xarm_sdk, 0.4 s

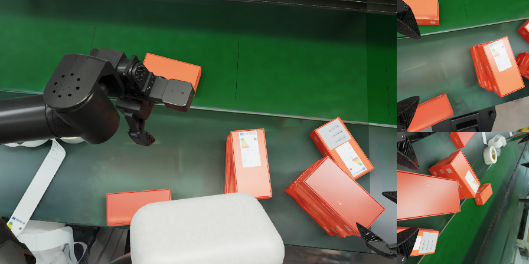R 233 -375 260, 52 64 -57, 78 -63 0, 92. L 369 115 307, -5 -25 -97, -98 21 0, 91. Camera 116 1 1126, 28 3 -96, 11 -99 0
right.set_servo_cartesian([232.9, -375.2, 259.8, 180.0, -55.4, 50.9])
right.set_gripper_position(845)
left.set_servo_cartesian([368.8, 114.8, 306.8, -180.0, -14.9, -102.2])
left.set_gripper_position(842)

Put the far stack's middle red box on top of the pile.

right.set_servo_cartesian([227.6, -380.6, 265.7, 180.5, -55.0, 50.2])
right.set_gripper_position(850)
left.set_servo_cartesian([368.8, 114.8, 306.7, -179.9, -14.8, -102.2])
left.set_gripper_position(850)
